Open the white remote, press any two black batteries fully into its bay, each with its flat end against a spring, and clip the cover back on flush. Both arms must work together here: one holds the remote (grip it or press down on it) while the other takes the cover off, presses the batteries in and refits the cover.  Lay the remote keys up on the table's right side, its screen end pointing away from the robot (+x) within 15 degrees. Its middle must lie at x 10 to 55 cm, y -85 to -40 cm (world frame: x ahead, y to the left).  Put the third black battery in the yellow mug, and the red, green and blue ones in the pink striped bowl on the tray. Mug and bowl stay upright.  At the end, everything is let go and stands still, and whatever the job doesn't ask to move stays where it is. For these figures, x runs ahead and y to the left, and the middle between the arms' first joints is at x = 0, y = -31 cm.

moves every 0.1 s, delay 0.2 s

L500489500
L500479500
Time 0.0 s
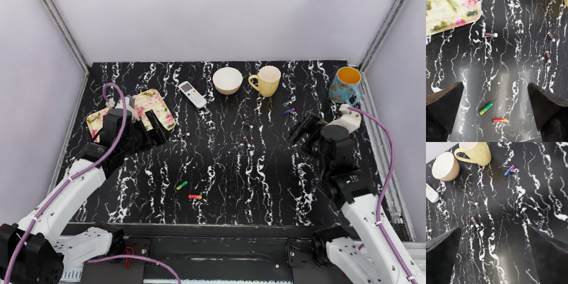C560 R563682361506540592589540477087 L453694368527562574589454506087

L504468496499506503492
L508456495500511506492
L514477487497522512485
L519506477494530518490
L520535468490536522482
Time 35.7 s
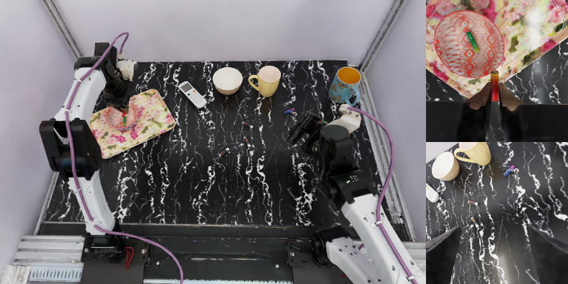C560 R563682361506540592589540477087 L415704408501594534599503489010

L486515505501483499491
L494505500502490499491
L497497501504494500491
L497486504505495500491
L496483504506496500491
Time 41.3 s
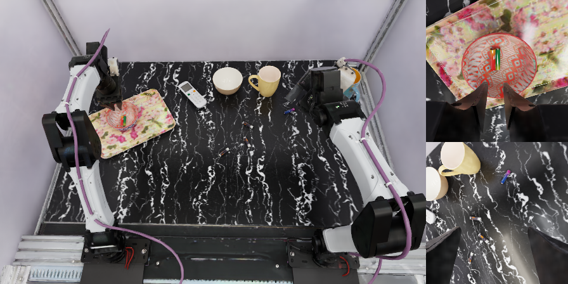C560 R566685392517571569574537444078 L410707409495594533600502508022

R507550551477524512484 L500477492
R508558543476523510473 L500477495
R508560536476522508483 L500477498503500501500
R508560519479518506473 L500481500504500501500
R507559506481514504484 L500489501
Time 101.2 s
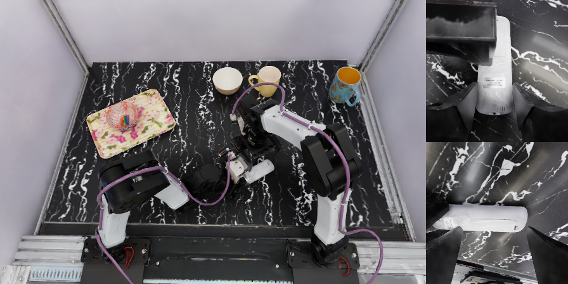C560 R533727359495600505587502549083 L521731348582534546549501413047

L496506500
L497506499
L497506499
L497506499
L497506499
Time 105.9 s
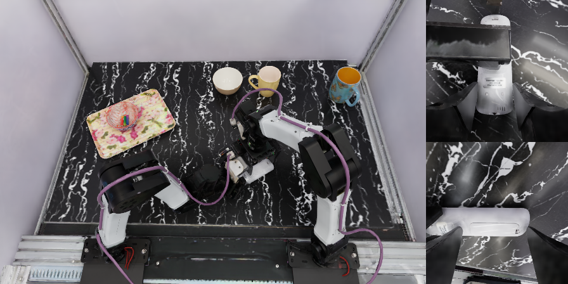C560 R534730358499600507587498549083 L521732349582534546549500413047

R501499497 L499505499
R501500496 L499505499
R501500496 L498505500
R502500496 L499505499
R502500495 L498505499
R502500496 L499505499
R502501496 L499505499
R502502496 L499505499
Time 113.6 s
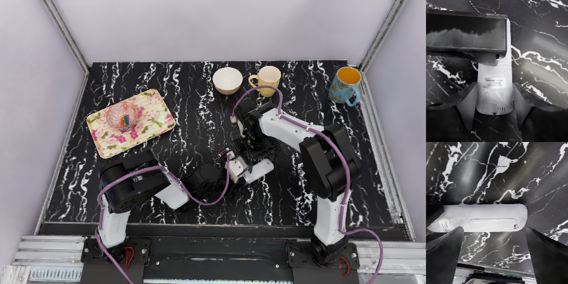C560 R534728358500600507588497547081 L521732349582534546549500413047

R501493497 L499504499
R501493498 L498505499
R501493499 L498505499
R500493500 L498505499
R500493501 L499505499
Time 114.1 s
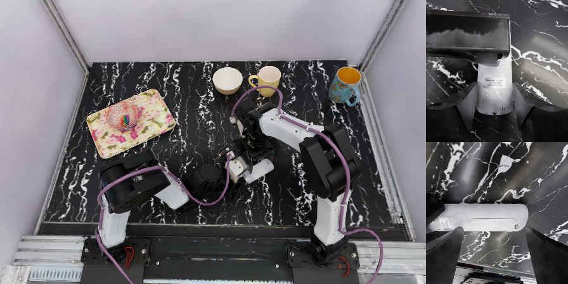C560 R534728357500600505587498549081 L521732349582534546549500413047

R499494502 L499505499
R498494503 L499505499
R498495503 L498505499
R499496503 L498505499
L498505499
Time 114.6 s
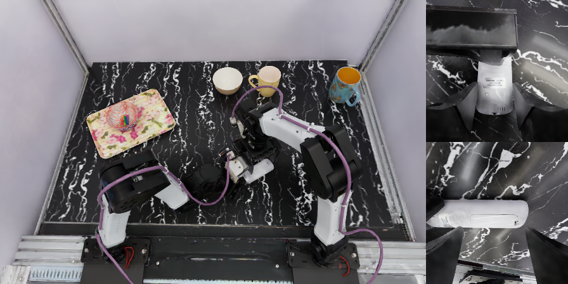C560 R534727357499600506587498549081 L521732349582534546549500413047

L498505499
L498505499
L498505499
R500505500 L498505499
R500508500 L499504499
R500511499 L499505499
R501514498499501499500 L498505499
R501514498 L499504499
R501513497 L499505499
R502513496 L498505499
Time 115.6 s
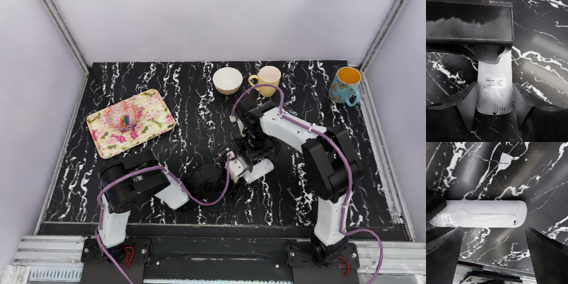C560 R534726358498600507587498549081 L521732349582534546549500413047

R502513495 L499505499
R502513495 L499505499
R502513495 L498505499
R502512496 L498505499
R501510497 L499505499
R500508498 L499504499
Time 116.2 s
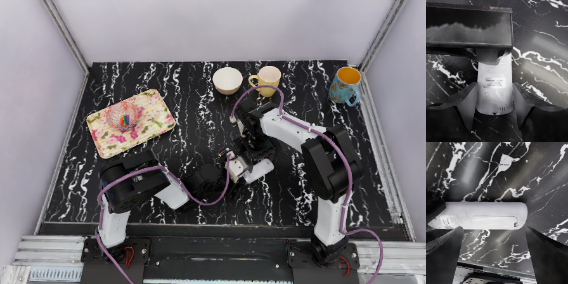C560 R534728357499600507587498549081 L521732349582534546549500413047

R500505499 L498505499
R501502499 L498505499
L498505499
L499505499
L499505499
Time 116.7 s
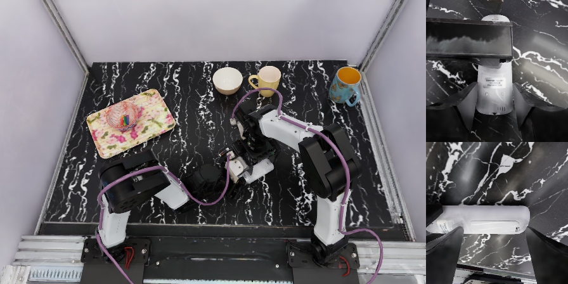C560 R534730357499600506588498548081 L521732349582534546549500413047

R500501500 L499505499
R500503500 L499505499
R500504500 L499505499
R500506500 L499504499
R500505500 L499504499
R500503500 L498505499
R500503500 L498505499
R500503500 L498505499
R500503500500500500480 L499505499
R500503500500500500480 L499505499
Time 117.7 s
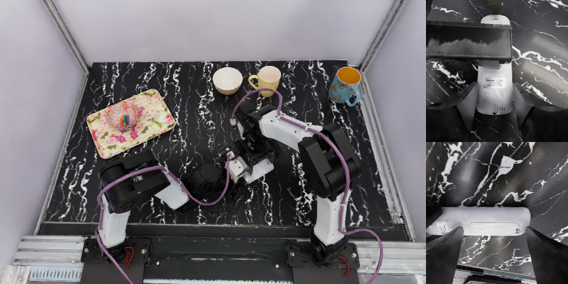C560 R534730357499600506588498548079 L521732349582534546549500413047

R501503501500500500485 L499505499
R502504500500500499494 L498505499
R502504500500500499494 L499505499
R501504500500500499494 L498504499
R501503500501500497505 L498504499
R501502500502500495500 L498505499
R501501500504501492500 L498505499
R502500500505501490500 L499504499
R502499500506501489500 L498505499
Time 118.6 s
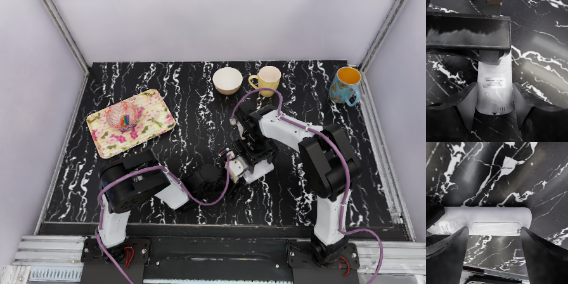C560 R534730357499600506588498548067 L521732349582534546549500413047

R502499500506501489500 L499504499
R501498500506501489500 L498504499
R502498500506501489500 L498504499
R502498500504501491500 L498504499
R502499500503501494500 L498504499
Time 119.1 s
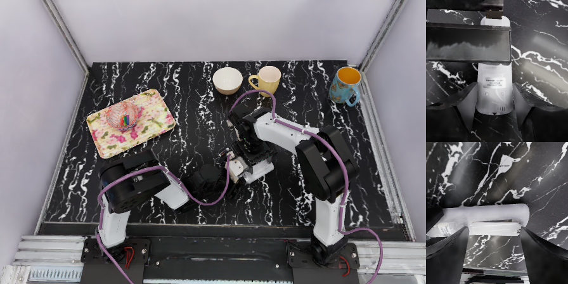C560 R533729357510599513587485548066 L521732349582534546549500413047

R502500500501501495500 L498504499
R502500500501501496500 L498504499
R502500501501501496500 L498504499
R502500500500500496500 L499504499
R502500501500500497500 L498504499
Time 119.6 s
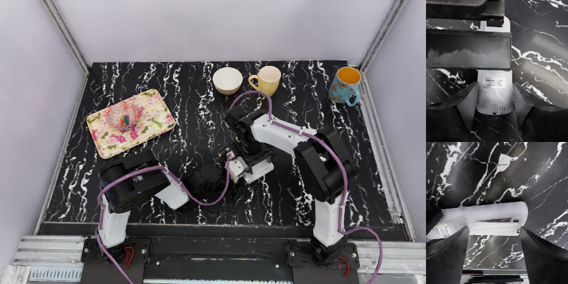C560 R533729357512598514586483547066 L521732349582534546549500413047

R502500500500500497500 L498504499
R502501500500500497500 L498504499
R502501500500500497500 L498505499
R502500501500500497500 L499504499
R501501501500500497500 L499504499
R502501500500500497500 L498504499
R502500500500500497500 L498504499
R502501500500500497500 L498504499
R502501500500500497514 L499504499
R502501500500500497505 L498504499
R501501500500500497500 L499504499
R500501500500500498495 L498505499
L499504499
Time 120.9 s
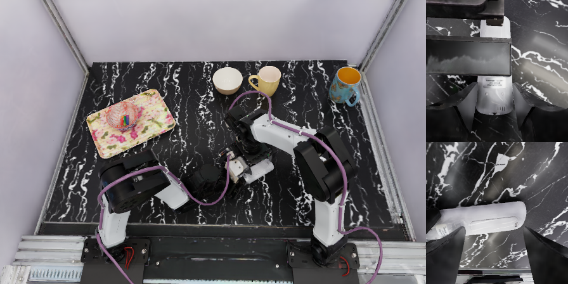C560 R533729357512598514586482547071 L521732349582534546549500413047

L499504499
L498504499
L498504499
R502499501500500497514 L499504499
R502497501500500497514 L499504499
R501489500500500498511 L498505499
R498481499 L498504499
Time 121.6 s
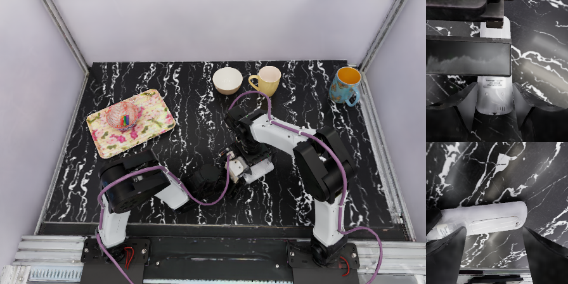C560 R535728358515598515586480547082 L521732349582534546549500413047

R498474499500504501500 L498504499
R498468500501508502500 L498504499
R500472500502520504493 L498505499
R503477499503530505493 L499504499
R505482499505539506488 L498504499
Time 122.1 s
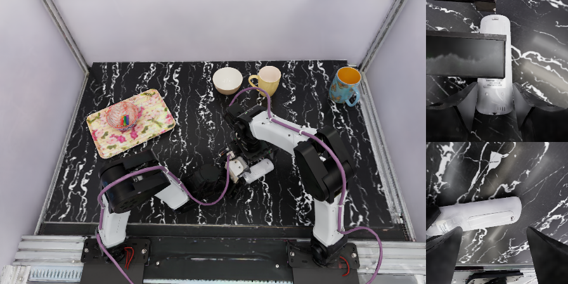C560 R534725358516598514590480539080 L521732349582534546549500413047

R507483500506544507493 L498504499
R506483502507547508489 L498504499
R506483502507547508493 L498505499
R506483500507548508489 L498505499
R506483499507548508493 L499504499
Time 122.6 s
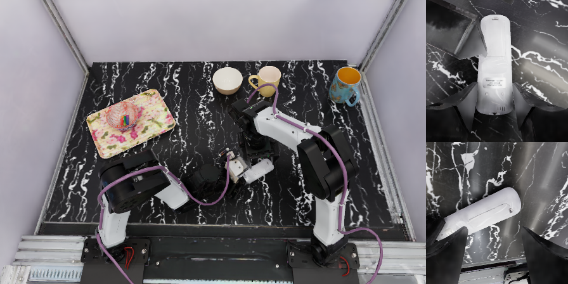C560 R535725358518598511598483495065 L521732349582534546549500413047

R507482497507548508489 L498504499
R508483496507548508493 L498504499
R508483497507548508489 L499504499
R508484497507548508493 L498505499
R506486499507543507492 L498504499
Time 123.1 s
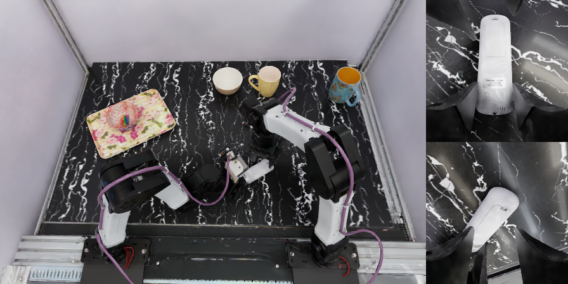C560 R538725358517598508578491439049 L521732349582534546549500413047

R505489499506538507500 L498505499
R503495500505527505500 L498505499
R502500501505518504500 L498504499
R501497503504510504500 L499504499
R501493504504506503500 L498505499
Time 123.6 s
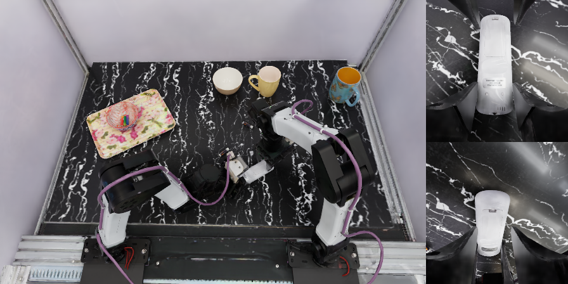C560 R539727357517598505552496415044 L521732349582534546549500413047

R500489504504503503500 L498504499
R501489503503502503500 L499504499
R502488502503502502500 L498504499
R502489501502501502500 L498504499
R503489500 L498504499
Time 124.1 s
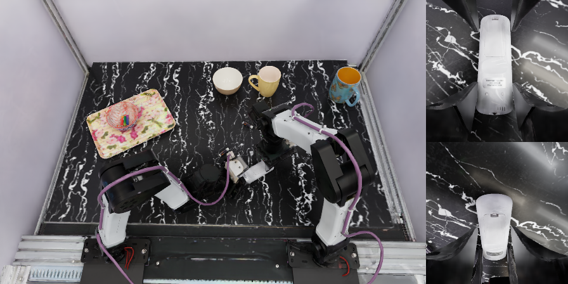C560 R539728358515599507549498413044 L521732349582534546549500413047

R502490499 L498505499
R502494498 L498504499
R501499497 L498505499
R501502496 L499504499
R501502496 L498505499
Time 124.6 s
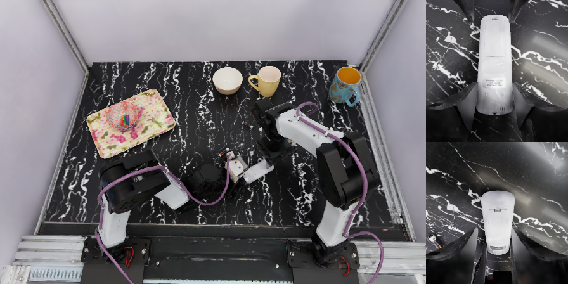C560 R539724359513599510548502412044 L521732349582534546549500413047

R501502497 L498504499
R501502498 L499504499
R500502499 L499504499
R500502500 L499504499
R500502500 L498505499
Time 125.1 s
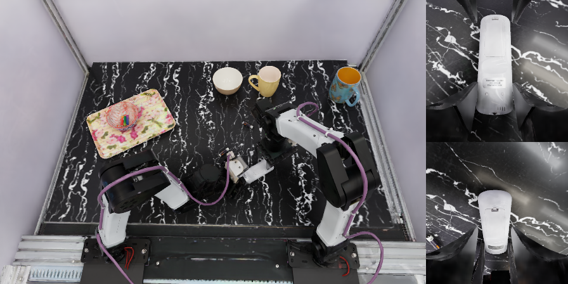C560 R539724358514599509548501412044 L521732349582534546549500413047

R500502500 L498504499
L499504499
R500502500 L498504499
L498505499
L498504499
L499504499
L498504499
L499504499
L498504499
L498504499
L498504499
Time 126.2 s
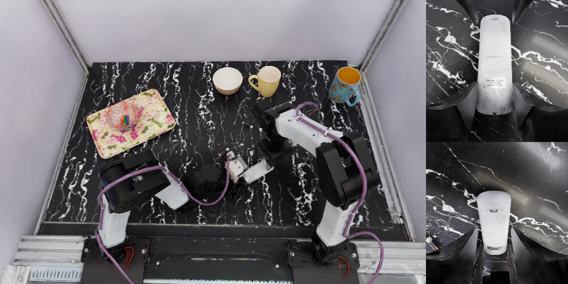C560 R539725358514599507549499413044 L521732349582534546549500413047

R500492501500498500500 L498505499
R499484501500497500500 L499504499
R498483501500486500505 L499504499
R495482503500476500505 L499504499
R493486504500465501509 L498504499
R492489504499459501506 L499504499
R491493504498455501510 L499504499
R489495505499452501506 L499504499
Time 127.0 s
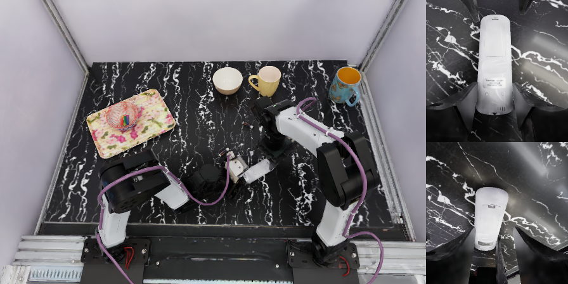C560 R540722357513599508572496431054 L521732349582534546549500413047

R487496505499451502510 L498504499
R486496506500450503506 L498504499
R485496509500450503511 L498504499
R485496511501450503507 L498504499
R484496511501450503510 L499504499
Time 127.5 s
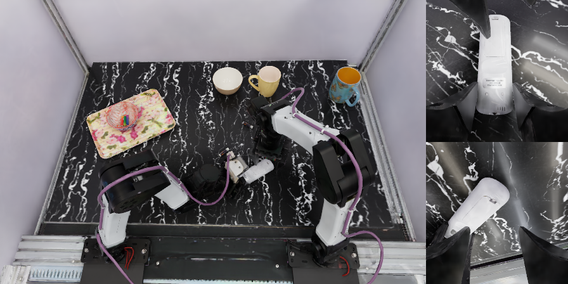C560 R539723355509599505596493474065 L521732349582534546549500413047

R484496511501450504505 L498505499
R485496511501453504508 L498504499
R485497511501455505505 L499504499
R486502511502466504506 L498504499
R486507512503476504500 L498504499
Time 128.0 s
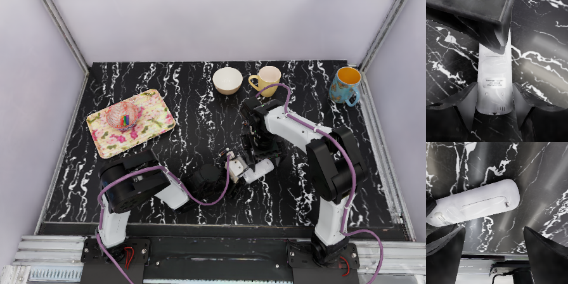C560 R538725354505600503596495529079 L521732349582534546549500413047

R487505512504486504500 L498505499
R488502511504492504500 L499504499
R489499508504495504500 L498505499
R490498507504497504500 L498504499
R490498506504498504500 L499504499
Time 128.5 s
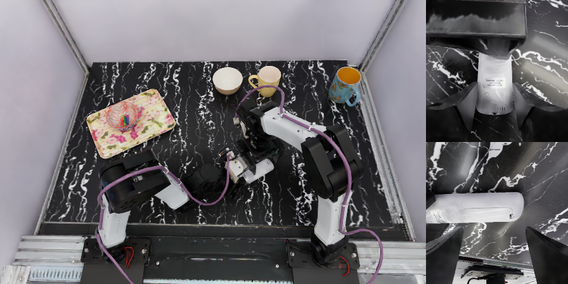C560 R537727356503600503588496547081 L521732349582534546549500413047

R490498506503498503500 L499504499
R492498504503498503500 L498504499
R494498503502499502500 L498504499
R496498503 L498504499
R498497502 L499504499
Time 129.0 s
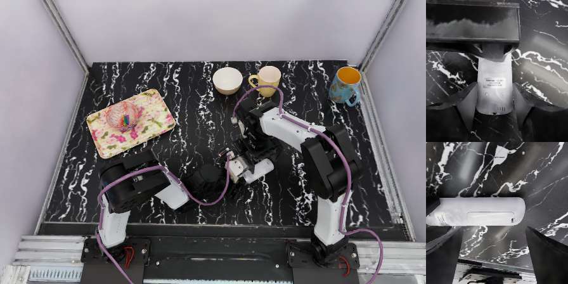C560 R535727357501600506587497549081 L521732349582534546549500413047

R499497501 L499504499
R500497501 L498505499
R500498501 L498505499
R500498501 L498504499
R500498501 L499504499
R500498501 L498505499
R500498501 L498505499
R500498501 L498505499
R500498501 L499504499
R500498501 L498504499
R499501501 L498504499
R498504501501501501500 L499504499
R498507501 L499504499
R497511500501502502500 L498505499
R498510498 L498505499
R500510496 L499504499
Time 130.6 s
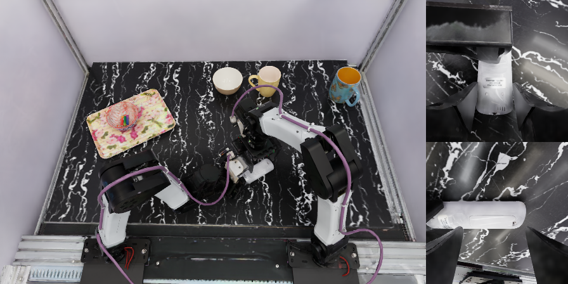C560 R534727358499600508587497549081 L521732349582534546549500413047

R501508495 L499504499
R501507495 L498504499
R502507494 L498504499
R502507494 L498505499
R502506495 L498504499
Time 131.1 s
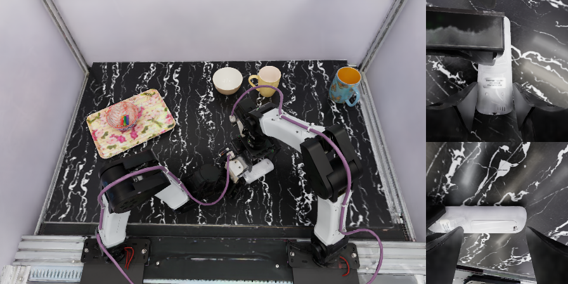C560 R533728359498600509588497548081 L521732349582534546549500413047

R501504497 L498504499
R500502499 L498505499
L498504499
L498504499
L498504499
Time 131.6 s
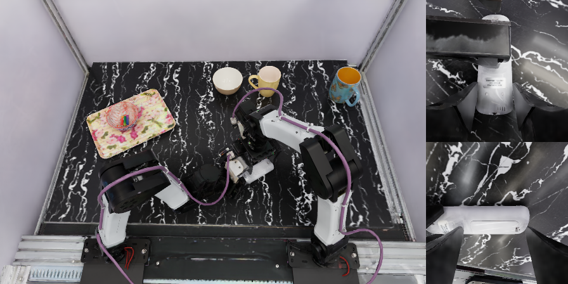C560 R534729357499600507588498547081 L521732349582534546549500413047

L498505499
R501502500 L499504499
R501504500 L499504499
R501506500 L498504499
R501507500 L498504499
R501506500 L498504499
R500505500 L499504499
R500504500 L499504499
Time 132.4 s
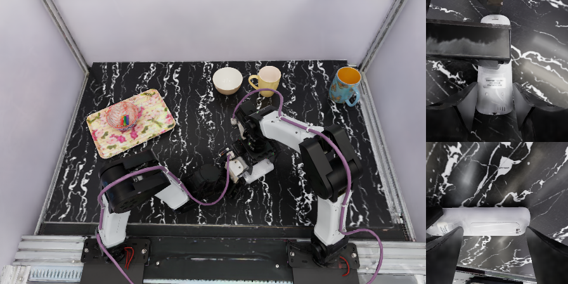C560 R534730357499600508588498547081 L521732349582534546549500413047

R500504500 L498504499
R500504500499499499480 L498504499
R500504500499499499480 L498504499
R501504500499499499485 L498504499
R502505500499499499494 L498504499
R502505500499499499494 L499504499
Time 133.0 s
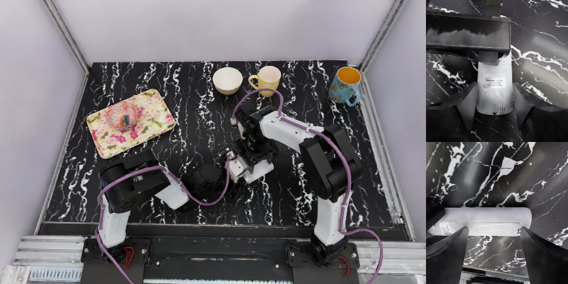C560 R533730357498600507588498547067 L521732349582534546549500413047

R502505500499499499494 L499504499
R501504500501499497504 L499504499
R501503500502500495500 L498504499
R501502500503500493500 L499504499
R501501500504500491500 L498504499
R501501500504500490500 L499504499
R500501500504500490500 L499504499
R500500499504500490500 L498504499
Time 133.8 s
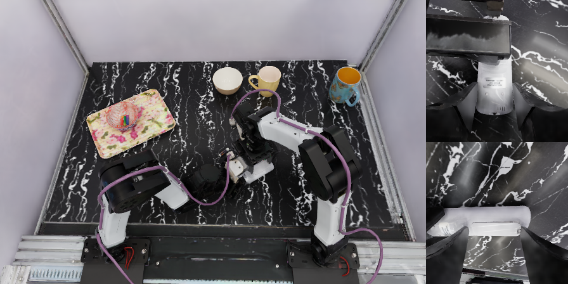C560 R533729357504599511588491547066 L521732349582534546549500413047

R500500499504500490500 L498504499
R500500499504501490500 L499504499
R500500499503501490500 L499504499
R500501500502501493500 L499504499
R500501500500501495500 L499504499
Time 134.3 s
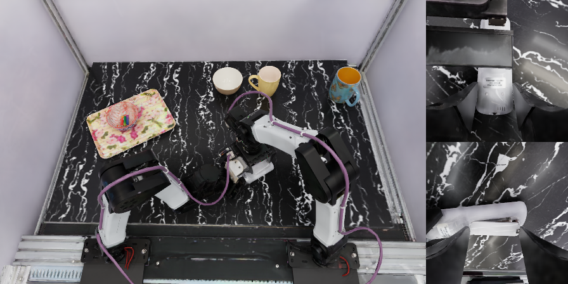C560 R534728357514597518586479547063 L521732349582534546549500413047

R499502500499502497500 L499504499
R499503500 L498504499
R499503499 L498504499
R499503499 L499504499
R499503500 L499504499
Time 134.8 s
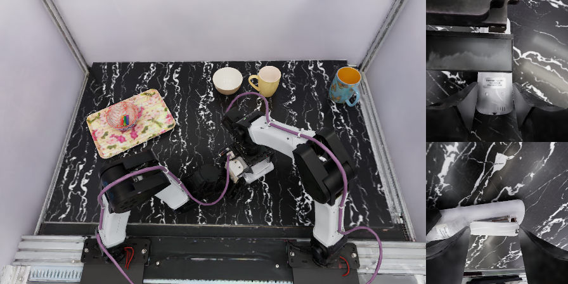C560 R534728357517597518585477547062 L521732349582534546549500413047

R499502500 L499504499
R499502500 L499504499
R499502500 L499504499
R499502500 L499504499
R499502500 L499504499
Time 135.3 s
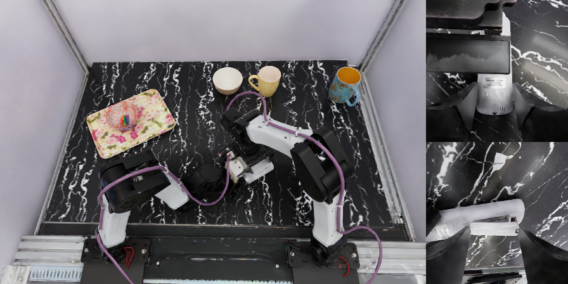C560 R534728357518597517585476546062 L521732349582534546549500413047

R499502500 L499504499
R499502500 L499504499
R499502500 L499504499
R499502500500500501514 L499504499
R499502500500500501508 L499504499
R500502500500499501505 L499504499
L499504499
L499504499
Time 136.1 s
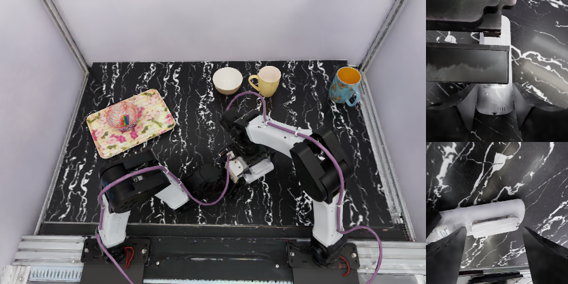C560 R533728357518597517586476545071 L521732349582534546549500413047

L499504499
L499504499
R501500500500499500514 L499504499
R501498500500499500514 L499504499
R501489500500499500511 L498504499
R499482499 L499504499
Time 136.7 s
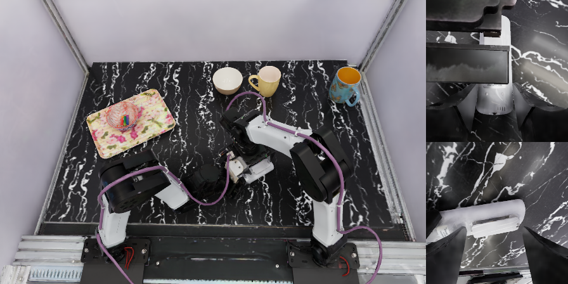C560 R534728357519596518585474546081 L521732349582534546549500413047

R499475499500504502500 L499504499
R500468499501508503500 L499504499
R504469502503520504493 L499504499
R508473501504531505493 L499504499
R511477501505540506488 L498504499
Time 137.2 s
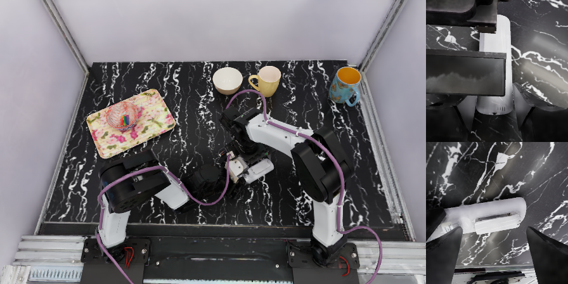C560 R532726357517597516588478542082 L521732349582534546549500413047

R513478502506545506493 L498504499
R512478503507547506489 L499504499
R511478502508547507493 L499504499
R510478502508548507489 L499504499
R511478501508548507493 L499504499
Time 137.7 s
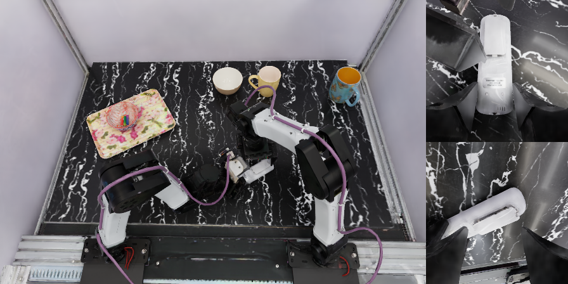C560 R534726358517598511598484490064 L521732349582534546549500413047

R513480499507548506489 L499504499
R515483496505548506493 L499504499
R515483496505548506489 L499504499
R515483496505548506493 L499504499
R513485497505544505492 L499504499
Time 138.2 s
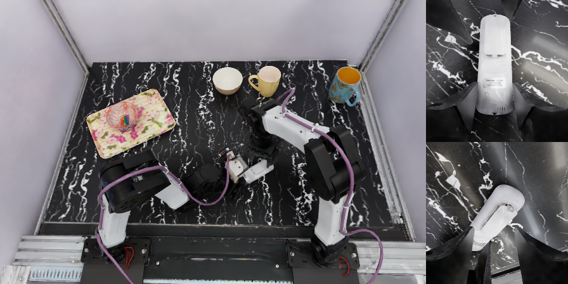C560 R535725358515598510582493443051 L521732349582534546549500413047

R512488498505539505500 L499504499
R510495499504528503500 L499504499
R509500501504518502500 L499504499
R507496503504510501500 L499504499
R506492503504506500500 L498504499
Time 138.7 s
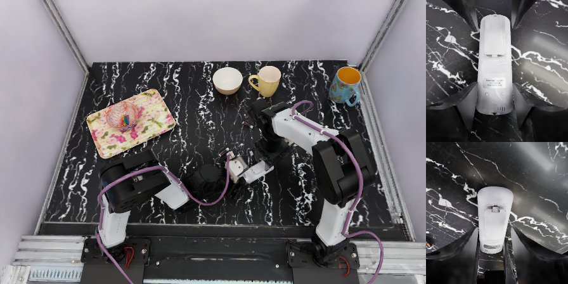C560 R537727357514599506552498414044 L521732349582534546549500413047

R507488503503504500500 L498504499
R508488502502503499500 L499504499
R508487501 L498504499
R509488500 L499504499
R508488500 L499504499
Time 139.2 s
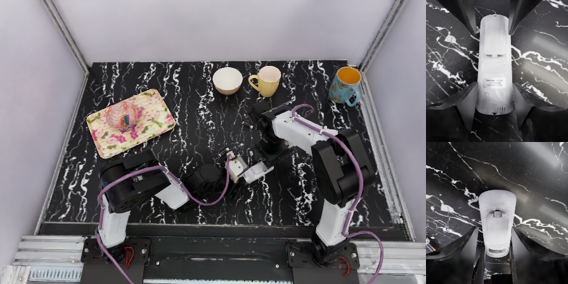C560 R537728358513599507549500413044 L521732349582534546549500413047

R507489499 L499504499
R505492499 L499504499
R503496500 L498504499
R502498501 L499504499
R501499503 L499504499
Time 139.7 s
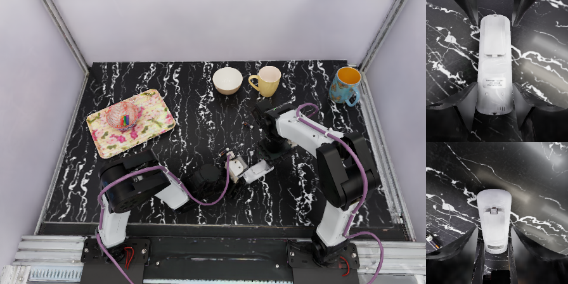C560 R539725357513599508548500412044 L521732349582534546549500413047

R500499504 L499504499
R499500504 L499504499
R499500502 L499504499
L499504499
L499504499
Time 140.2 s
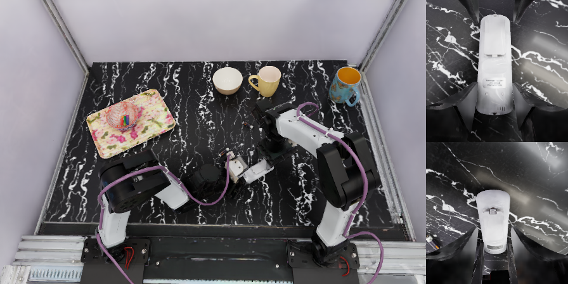C560 R539724358514599508548500412044 L521732349582534546549500413047

L498504499
L498504499
L499504499
L498504499
L499504499
L499504499
L498504499
R499507501 L499504499
R499512501500499500500 L499504499
R500517502 L499504499
R500522501 L498504499
R502521498 L499504499
R503518495 L499504499
R503513494 L498504499
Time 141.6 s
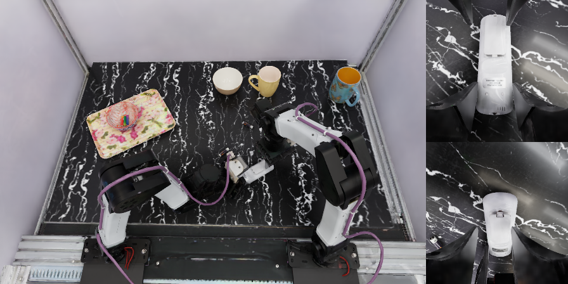C560 R538727360513599510548503412044 L521732349582534546549500413047

R503510494 L499504499
R504510493 L499504499
R504509493 L499504499
R503506496 L498504499
R501503498 L499504499
